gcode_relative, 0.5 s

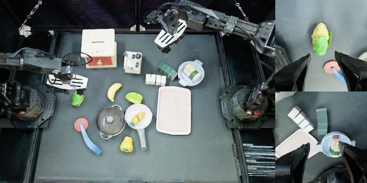R 194 -128 185, 0 -1 -100, 73 -69 0, 52. L 39 270 86, 1 0 -100, -11 -99 0, 47. Camera -303 7 900, 40 -1 -92, 0 -100 1

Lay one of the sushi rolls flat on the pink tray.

T1 G91 G1 X0.4 Y-1.1 Z-27.8 A0.0 B-0.3 C0.2 S51.0
T2 G91 G1 X0.0 Y0.0 Z0.0 A0.0 B0.0 C0.0 S46.4
